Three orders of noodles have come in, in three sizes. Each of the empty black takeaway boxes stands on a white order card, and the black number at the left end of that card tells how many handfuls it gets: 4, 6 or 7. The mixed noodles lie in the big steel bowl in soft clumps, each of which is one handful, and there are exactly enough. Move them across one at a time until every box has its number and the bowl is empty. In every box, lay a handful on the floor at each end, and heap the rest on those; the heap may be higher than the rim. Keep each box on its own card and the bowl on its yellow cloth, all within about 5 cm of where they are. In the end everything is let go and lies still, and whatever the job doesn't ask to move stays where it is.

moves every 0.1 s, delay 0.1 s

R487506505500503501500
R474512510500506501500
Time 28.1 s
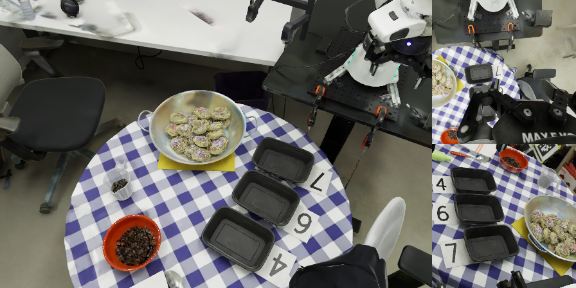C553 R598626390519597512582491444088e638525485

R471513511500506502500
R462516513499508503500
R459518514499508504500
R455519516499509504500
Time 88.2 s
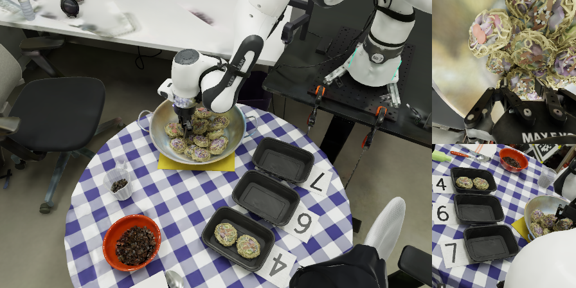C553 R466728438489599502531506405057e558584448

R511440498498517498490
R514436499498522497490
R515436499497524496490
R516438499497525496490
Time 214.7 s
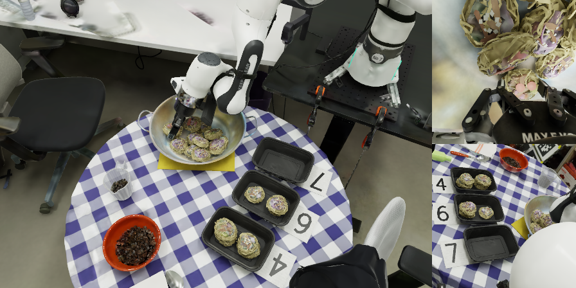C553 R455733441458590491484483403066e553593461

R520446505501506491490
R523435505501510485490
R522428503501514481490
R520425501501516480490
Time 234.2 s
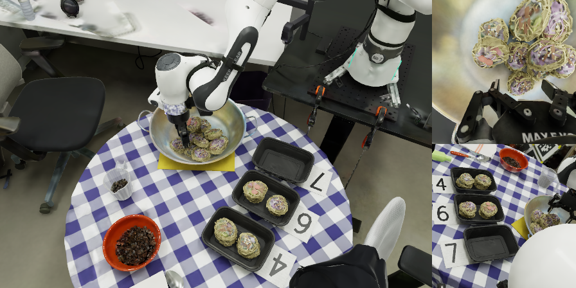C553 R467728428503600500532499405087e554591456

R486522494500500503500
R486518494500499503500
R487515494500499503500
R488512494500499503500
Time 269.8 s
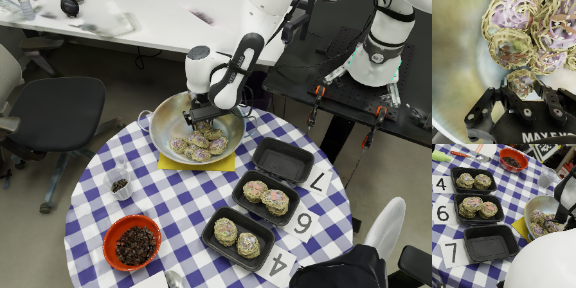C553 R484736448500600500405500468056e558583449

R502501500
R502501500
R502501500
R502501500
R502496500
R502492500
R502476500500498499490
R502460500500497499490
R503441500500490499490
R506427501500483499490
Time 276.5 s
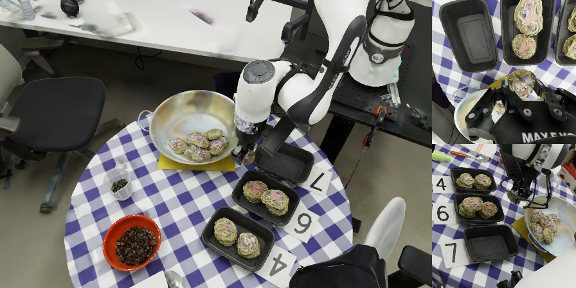C553 R520702388498600503441501419053e589553429

R525510467500496502490
R520511473500497502490
R515522476499497502490
R510530480499498502490
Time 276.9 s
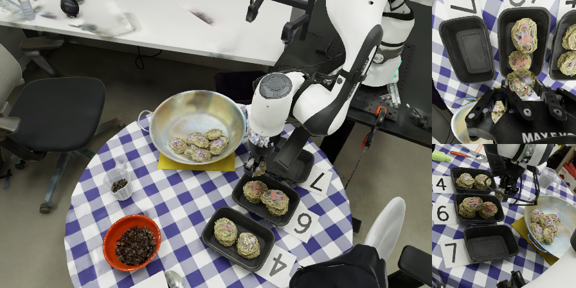C553 R527705380498600504444502417053e591555425

R507535483499498502490
R504529487
R501527491
R498523494
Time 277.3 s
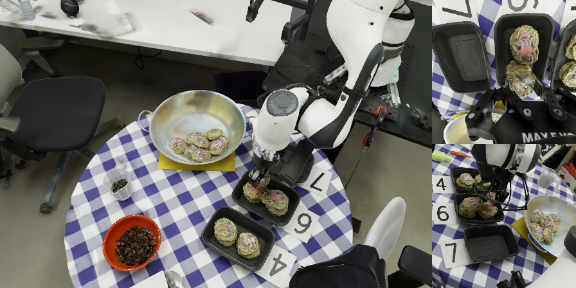C553 R530713377497600504446502416053e590560421

R497520496
R497517497
R498515497
R498512497
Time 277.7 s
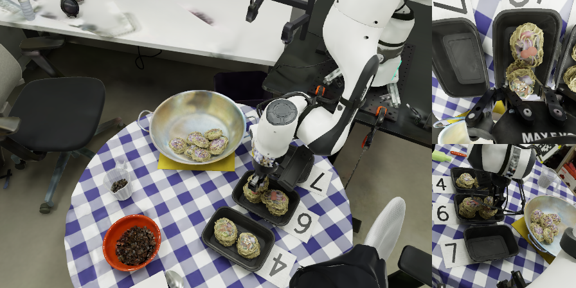C553 R529719377496600505446502416053e589565418

R498511497
R499509496
R499506496
R499504496
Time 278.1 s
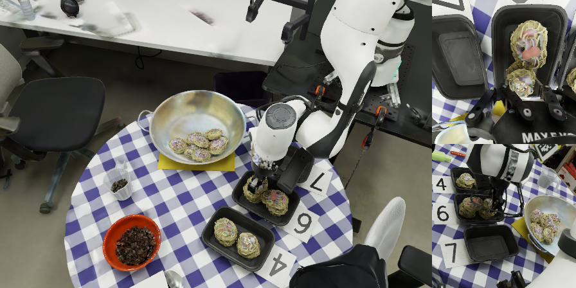C553 R529721377496600505446502416053e588567417

R499504496497501500490
R499505497497501500490
R500506497497501500490
R500507497
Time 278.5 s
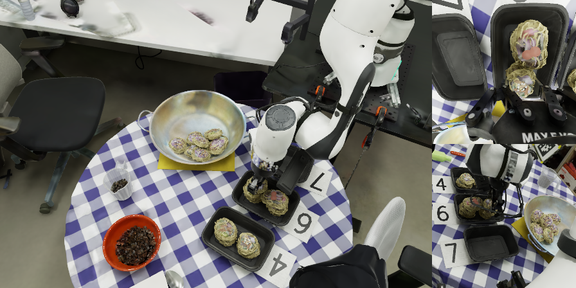C553 R529722377496600505446502416053e588567417

R500506497
R500504496
R500503496497501500525
R501502496497501500525
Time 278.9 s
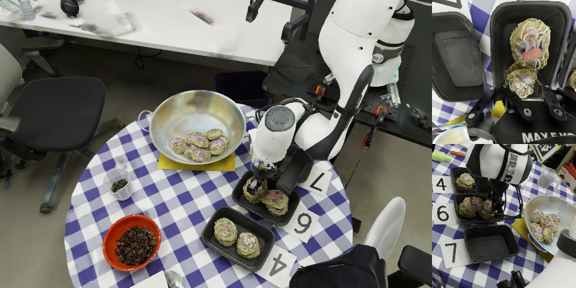C553 R529723377496600505446502416053e587568417

R501502496497501500525
R501502496497501500519
R501502498498501500509
hold
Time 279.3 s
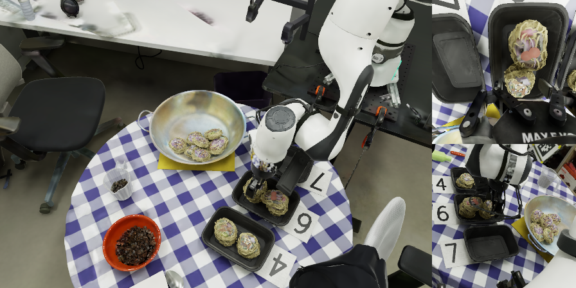C553 R529723376495600503446500416078e587568417

hold
hold
hold
hold
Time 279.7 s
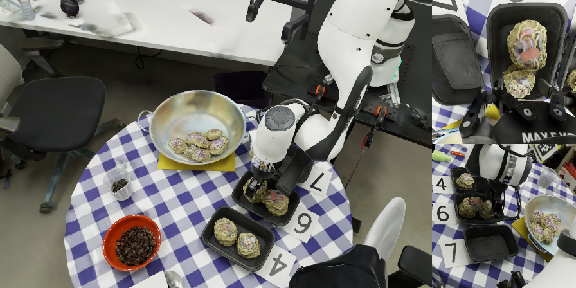C553 R529724376495600503445500417077e587569417

hold
hold
hold
hold
hold
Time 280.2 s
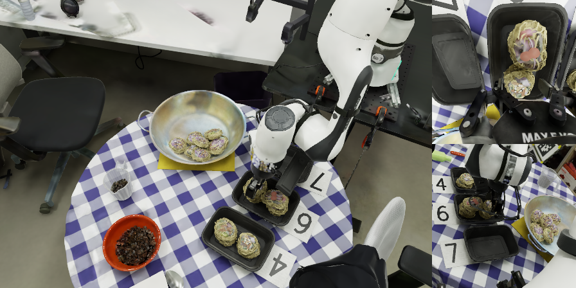C553 R529724376495600503446500416077e587568417

hold
R501495501
R501491501
R502484501
R503477501
R502464503500498500500
R503452505500496500500
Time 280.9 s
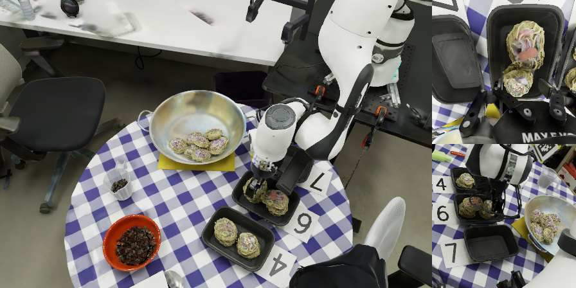C553 R528721375495600502446499416077e588566418

R498449513501489500511
R493450522502482501511
R487459532503477501509
R483469540503474501500
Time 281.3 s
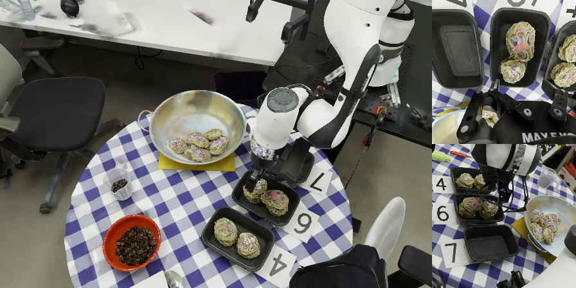C553 R525709377492600499458496409088e589559424

R479479543503473502500
R477485542502473502500
R476491539500472503500
R476494536500472503500
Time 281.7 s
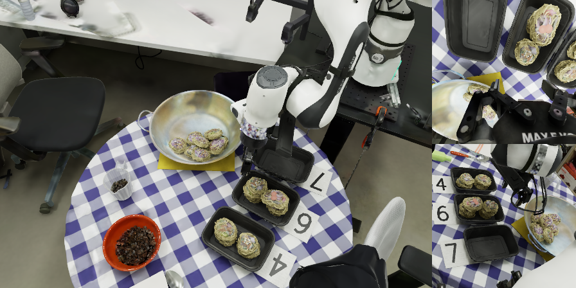C553 R517705389490599498484497401088e585554432

R476496535500472503500
R475497534500472503500
R474498533499472503500
R474498533499472504500
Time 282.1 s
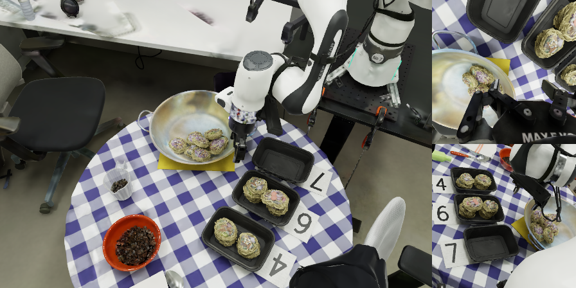C553 R509705400488599494512496401088e579554441

R473500533499472504500
R473502533500472504500
R473503532500472504500
R471505531500472504500
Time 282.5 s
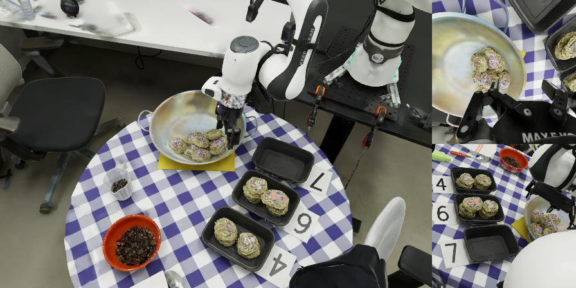C553 R501704411487599490539496408088e573555452

R471506527499473504500
R472506523499476503500
R475507519499480503500
R482506510500486502500
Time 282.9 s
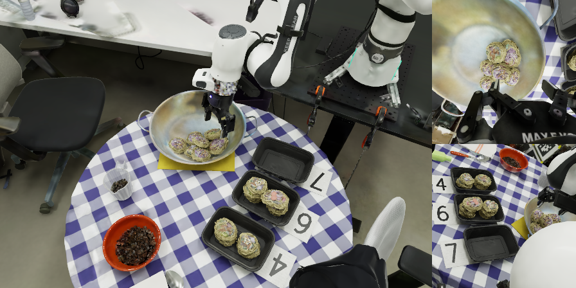C553 R494705421486598486560497420088e568556463

R485506507500488501500
R487505504501489501500
R488505505501490500500
R488505507501491500500
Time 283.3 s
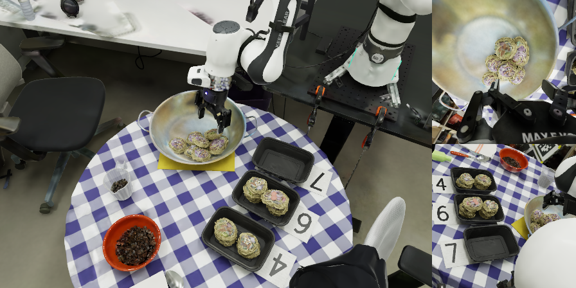C553 R490705423486598483568497427088e566558468

R490505508501492500500
R491506509502493499500
R491505509502493499500
R492505508502493499500
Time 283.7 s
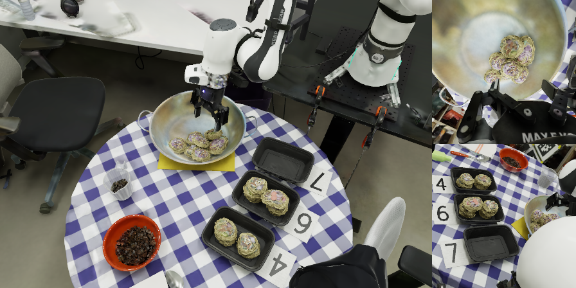C553 R488705425485597482572498430088e565559471

R494505505502495498500
R496505503502496498500
R498504502502497498500
R498504501502498498500
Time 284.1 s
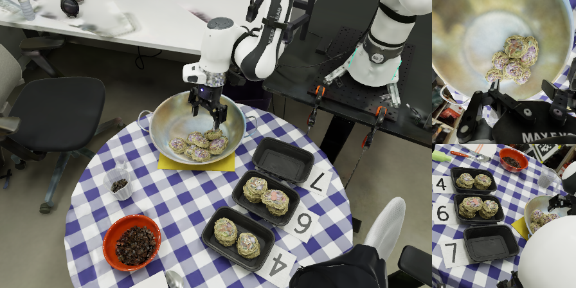C553 R487706426485597481574498433088e565560472

R499504501502498498500
R498504502502498498500
R498503502
R498503501
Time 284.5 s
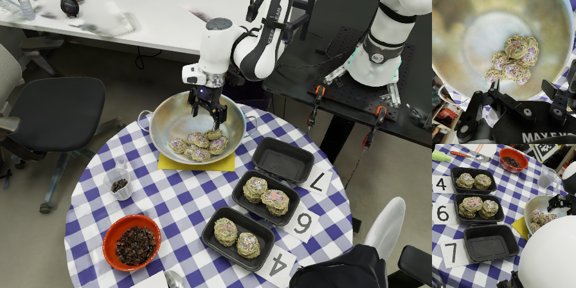C553 R486706426487598482576499435088e564561473

R499502500
hold
hold
hold
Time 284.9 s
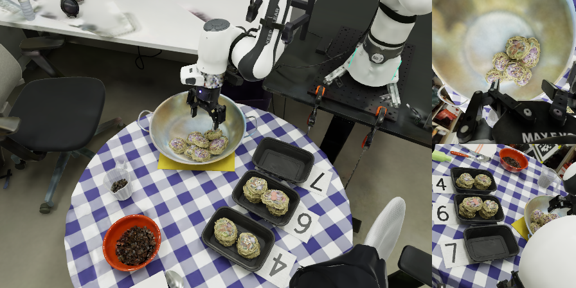C553 R486707426487598483576498435088e564562473

hold
hold
hold
hold
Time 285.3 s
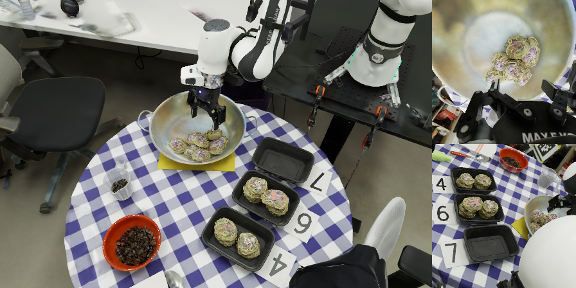C553 R486707426487598483576498435088e563563473

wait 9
R498513499
R495528497499500499500
R494530497
R491539495
R488544494498500500500
R487544493
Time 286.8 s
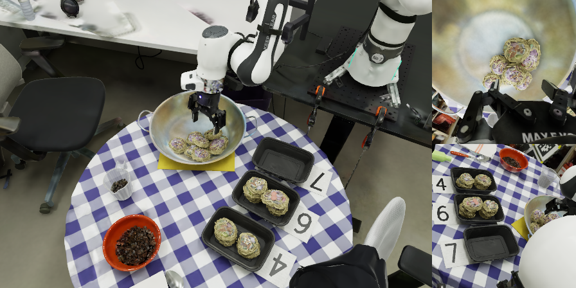C553 R487715426490598482575495434088e560568473

R486542492
R486536493
R486531493500499503500
R487525494500499504500
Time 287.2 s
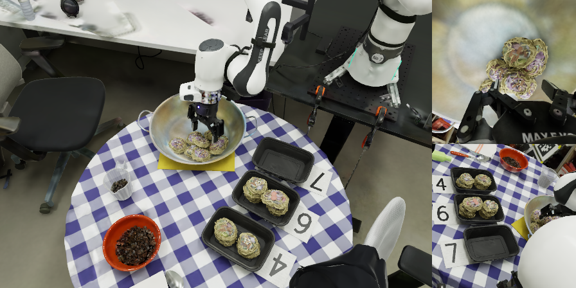C553 R486724424492598481575494434088e557575472

R488521495500499504500
R490516496499499504500
R491513497499499503500
R491510498499499503500
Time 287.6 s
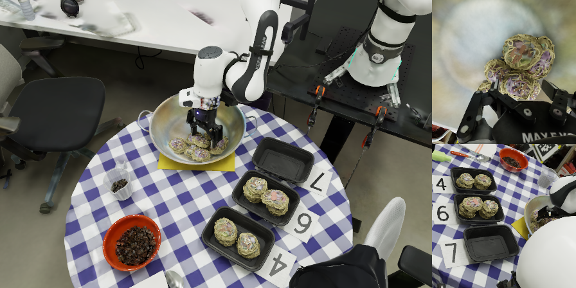C553 R485728423492598481575494434088e555579470

R491508499499499503500
R492507499500499503500
R494507499500499503500
R494507499500499503500
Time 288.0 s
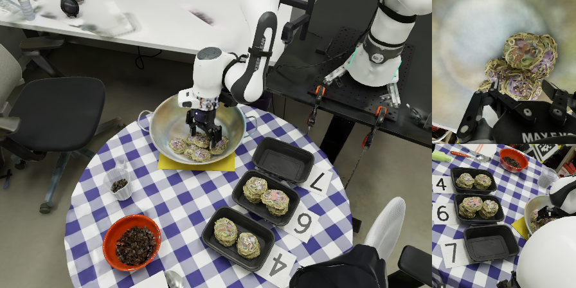C553 R484728423491598481575494434088e555580470

R495507499500499503500
R496506499500499502460
R498503500500499501460
R498501500500500501460
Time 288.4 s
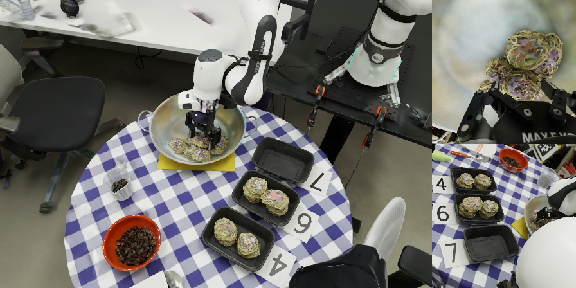C553 R483730423489598481575496435075e555581469

R499499500500500500460
R500499501500500500460
R501499501500500500460
R501499501500500500460
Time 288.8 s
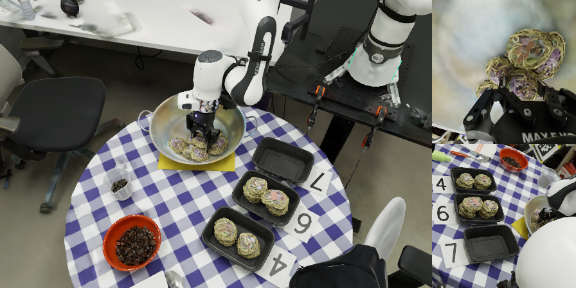C553 R483730423489598481576496435060e554582469

R501499501500500500460
R501499501500500500460
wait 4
R502495501
R502490502
R504475505500502499490
R505460507500503499490
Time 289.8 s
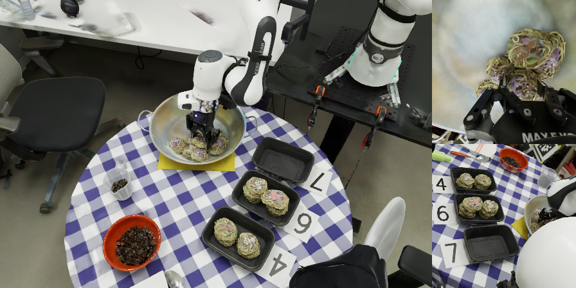C553 R482730423488598481576496435060e555580469

R507447508500511498490
R510440508500518495490
R514437506501523493490
R516438504502525492490
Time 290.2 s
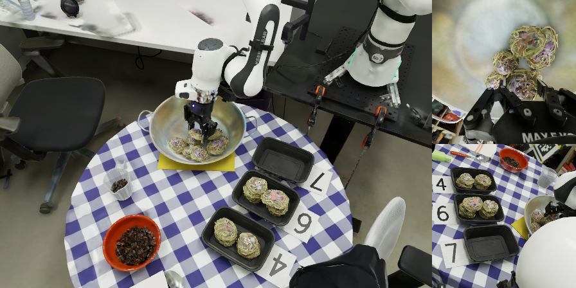C553 R480717425485597482567497426060e559571469

R517439502502526491490
R518440501502527491490
R518456501502520493490
R517472503502513494490
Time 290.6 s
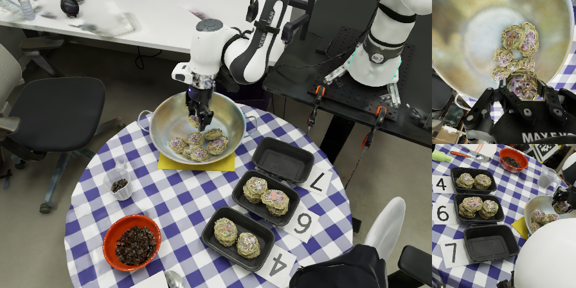C553 R480703424486598485550494414060e564561467

R517487504502507495490
R515496504501505495490
R514498503501504495490
R512497501501503495490
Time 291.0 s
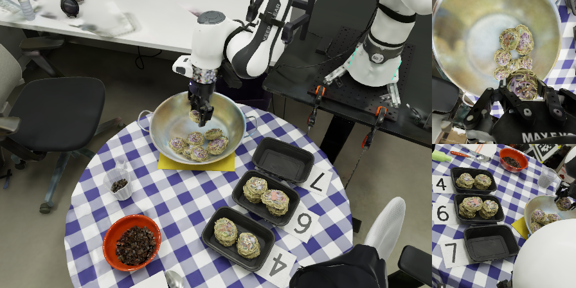C553 R482699425486598487544494410060e568557465

R509495500501502496490
R506494499
R504495500
R502498500
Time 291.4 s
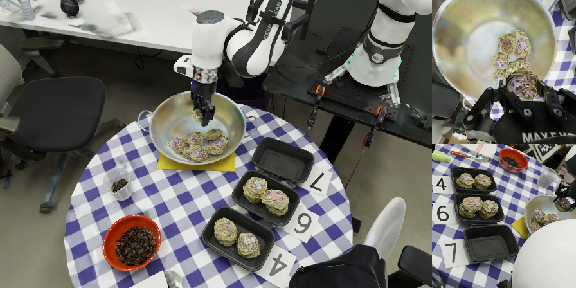C553 R484698425489599488542494410060e568556465

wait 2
R499502500
R499501500
R498501500
R498501500
R498501500
R498501499
R498501499
R498501499
R498501499
R498501499
R498501499
R498501499
R498501499
R513502495500504498490
R528503491501507496490
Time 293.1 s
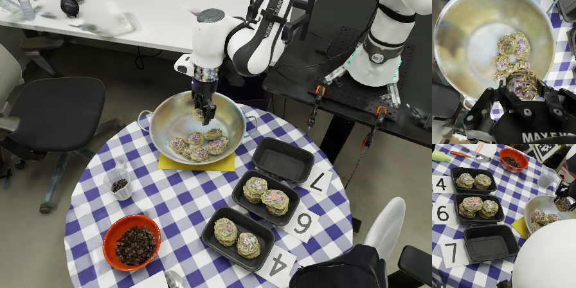C553 R484697425490599488542494409060e569555465

R532503490501508495490
R542501489502510494490
R547498490503512493490
R553495492504514492490
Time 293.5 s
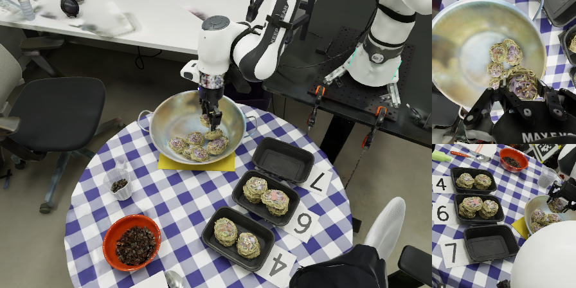C553 R493700420494599490534492406060e570554461

R543493496503511494490
R544492496503511494490
R547492497503512493490
R552494496504514492490
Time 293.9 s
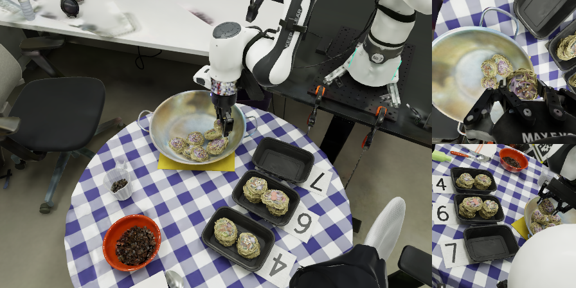C553 R503701417499600492524492403060e573552458

R543493498503511494490
R544493497503511494490
R547493497503512493490
R552494496504513492490
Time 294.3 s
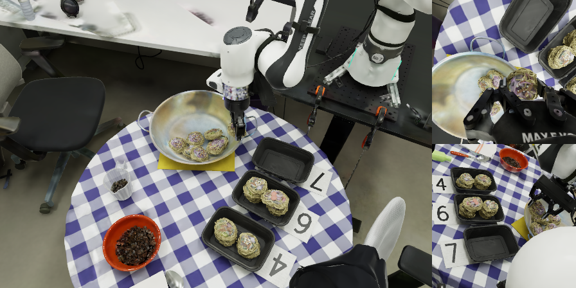C553 R514701413505600493513493401060e577549455

R542493497503510494490
R544493496503511494490
R546493496503512493490
R552494495504513492490
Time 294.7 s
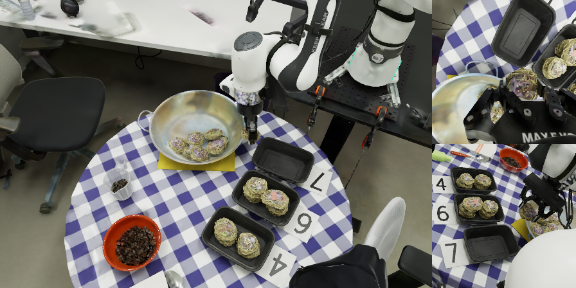C553 R526702410511599495503494400060e580547453

R542494496503510494490
R544494494503511494490
R547495493503512493490
R552497492503514492490
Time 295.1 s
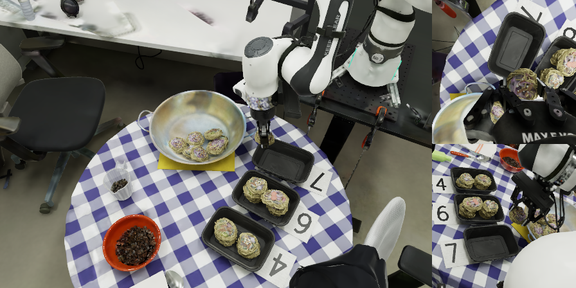C553 R537703407517599496492497400060e582545450

R542496495502511493490
R542501495502511493490
R542506496503512493490
R546512494503513492490
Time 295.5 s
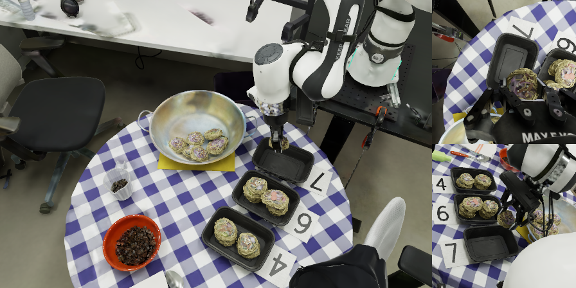C553 R549704404524597495479500402060e584545448

R538510495503510494490
R533520495503511493490
R528529496503512493490
R527538495503514493490
